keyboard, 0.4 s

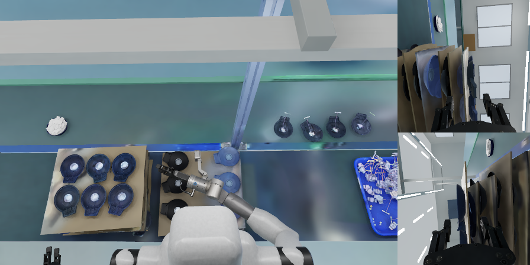R -190 1096 338, -93 0 36, 1 100 0, 49. L -583 1092 11, -22 8 97, -1 -100 8, 49. Camera 1314, -2 91 42, 100 2 0

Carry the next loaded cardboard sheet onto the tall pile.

esc
